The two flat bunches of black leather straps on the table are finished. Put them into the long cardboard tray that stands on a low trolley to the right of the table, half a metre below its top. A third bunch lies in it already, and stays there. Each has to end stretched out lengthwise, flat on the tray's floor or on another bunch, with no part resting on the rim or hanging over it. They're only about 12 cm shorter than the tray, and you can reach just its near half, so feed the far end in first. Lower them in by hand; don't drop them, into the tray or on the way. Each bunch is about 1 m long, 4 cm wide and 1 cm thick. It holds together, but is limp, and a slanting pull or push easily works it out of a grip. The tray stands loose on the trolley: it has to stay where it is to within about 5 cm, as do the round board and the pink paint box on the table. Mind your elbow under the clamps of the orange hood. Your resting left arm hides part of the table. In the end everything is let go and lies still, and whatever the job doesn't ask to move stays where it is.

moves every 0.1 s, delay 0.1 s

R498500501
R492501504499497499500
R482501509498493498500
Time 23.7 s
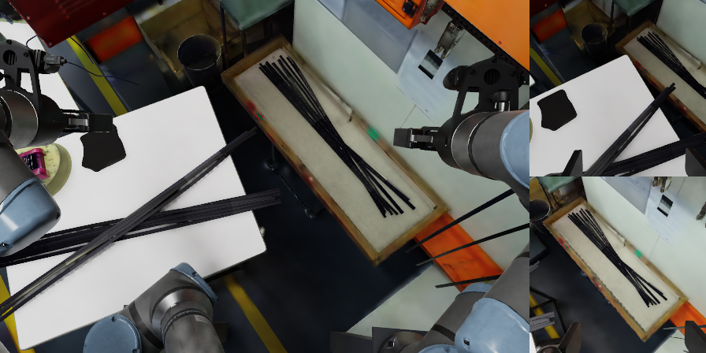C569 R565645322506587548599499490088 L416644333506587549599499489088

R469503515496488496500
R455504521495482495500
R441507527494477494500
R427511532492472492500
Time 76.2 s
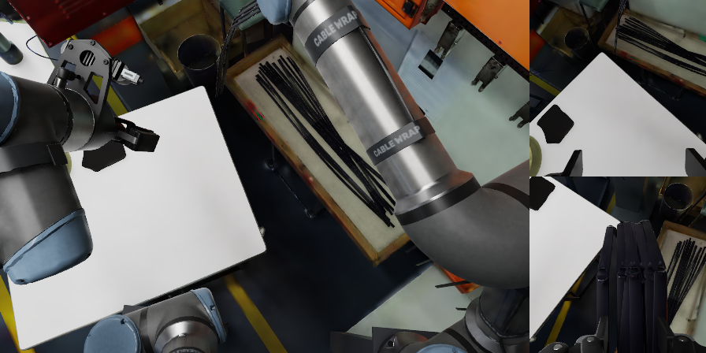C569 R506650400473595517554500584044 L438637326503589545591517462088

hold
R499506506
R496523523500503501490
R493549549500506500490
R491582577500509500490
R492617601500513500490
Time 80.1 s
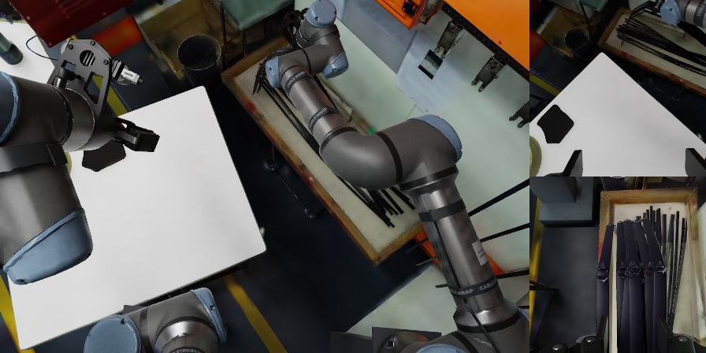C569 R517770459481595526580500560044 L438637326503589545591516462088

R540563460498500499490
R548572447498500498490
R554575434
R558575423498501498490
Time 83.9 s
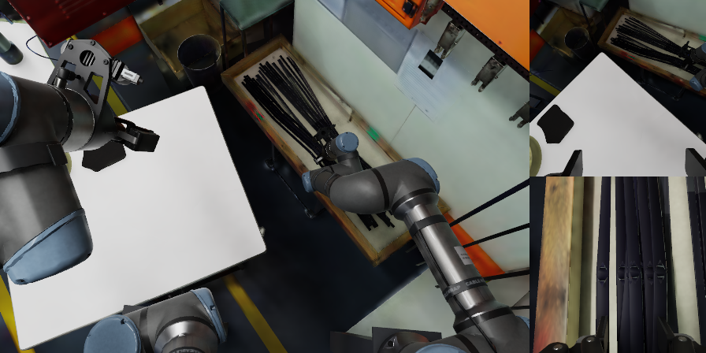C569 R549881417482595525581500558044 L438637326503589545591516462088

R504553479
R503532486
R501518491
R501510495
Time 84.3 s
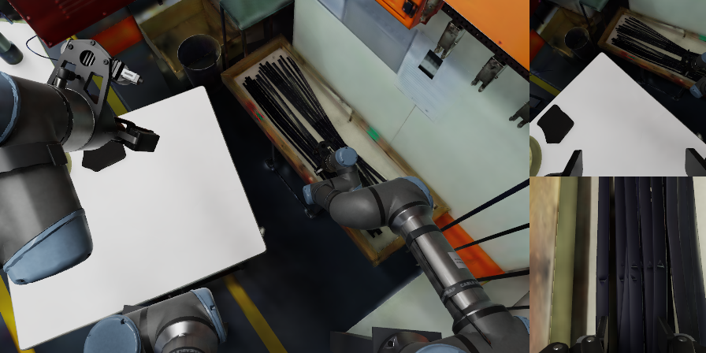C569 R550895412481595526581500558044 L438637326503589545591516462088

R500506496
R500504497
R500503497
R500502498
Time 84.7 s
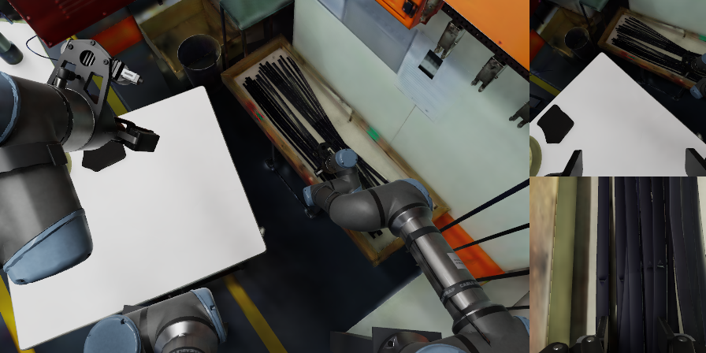C569 R551897412481595526581500558044 L438637326503589545591516462088

hold
hold
hold
hold
R500499500500500500524
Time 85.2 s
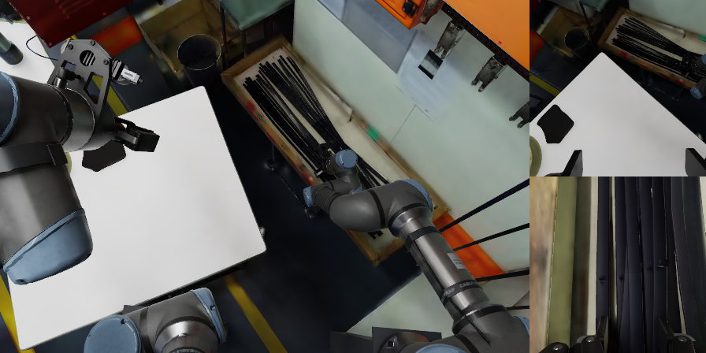C569 R551897411481595526581500558044 L438637326503589545591517462088

R500498500500500500524
R500498500500500500524
R500497500500500500524
R500495502500500500524
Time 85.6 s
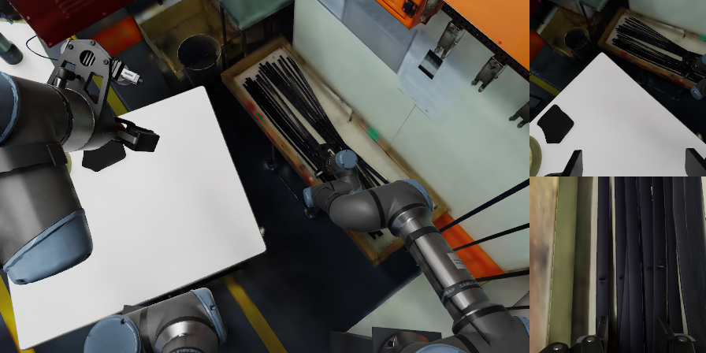C569 R551898411481595526581500558051 L438637326503589545591517462088

R500495502500500500511
R501491500
R501486499
R502481498
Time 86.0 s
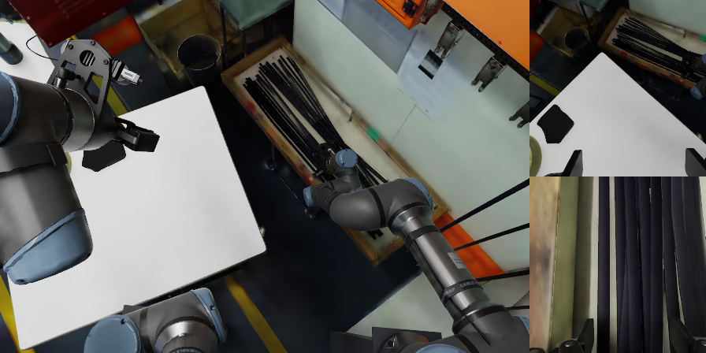C569 R551896411481595526581500558068 L438637326503589545591517462088

R503478498
R503476497
R504475497
R504475497
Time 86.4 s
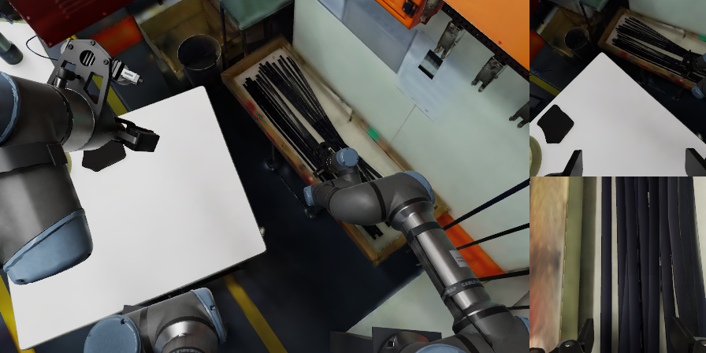C569 R551892410481595526581500558068 L438637326503589545591517462088

R504475497
R504480498
R504480498
R504480498
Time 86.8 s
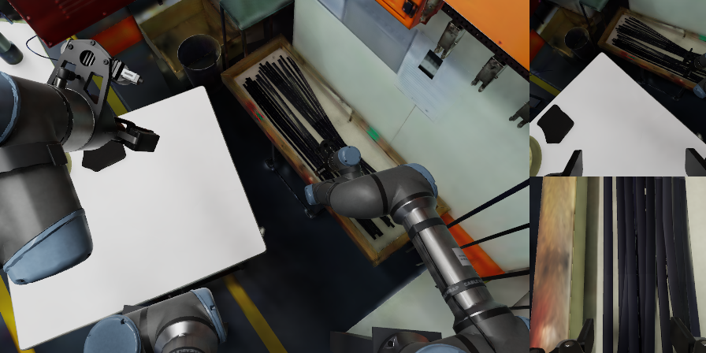C569 R551886409481595526581500558068 L438637326503589545591517462088

R504478498
R504477497
R504476497
R504475497
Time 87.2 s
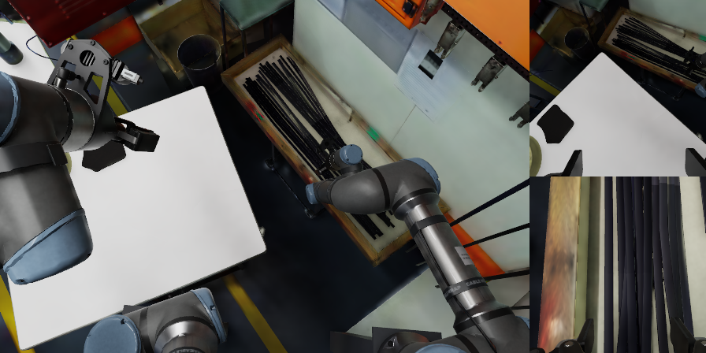C569 R552881408481595526581500558068 L438637326503589545591517462088

R504475497
R504475497
R503481498
R503487499
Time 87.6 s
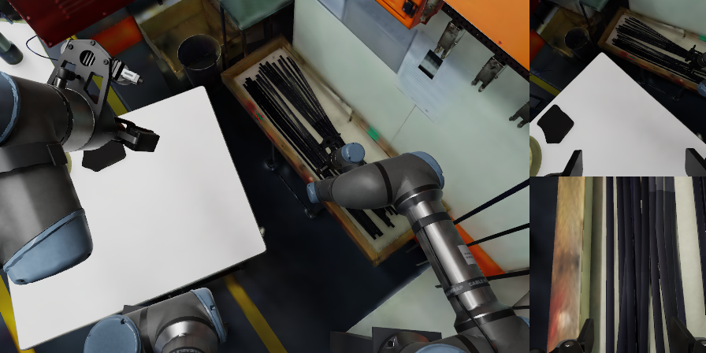C569 R553875407481595526581500558068 L438637326503589545591517462088

R502492500
R502496501
R501498501
hold
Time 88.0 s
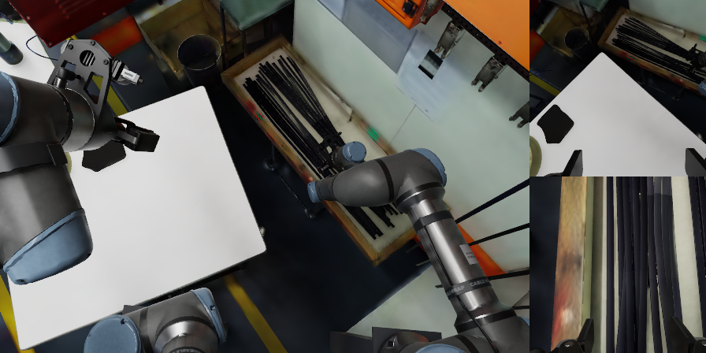C569 R553873407481595526581500558068 L438637326503589545591517462088

hold
hold
hold
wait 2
R500502499
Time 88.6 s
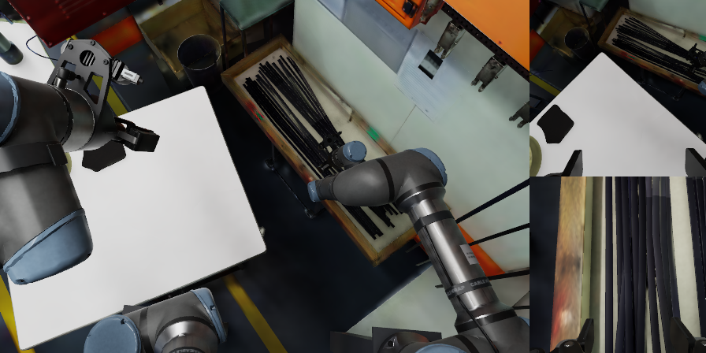C569 R553872408481595526581500558068 L438637326503589545591517462088

R501502498
R501502498
hold
hold
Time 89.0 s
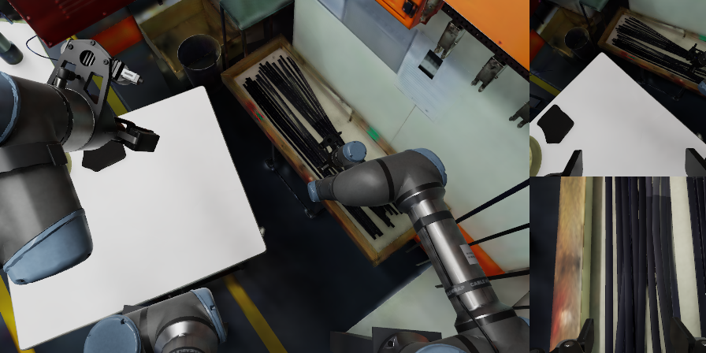C569 R553873407481595526581500558068 L438637326503589545591517462088

hold
hold
hold
hold
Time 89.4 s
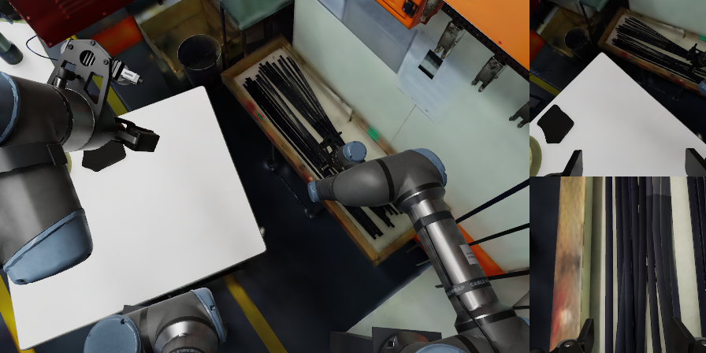C569 R553873407481595526581500558068 L438637326503589545591517462088

done
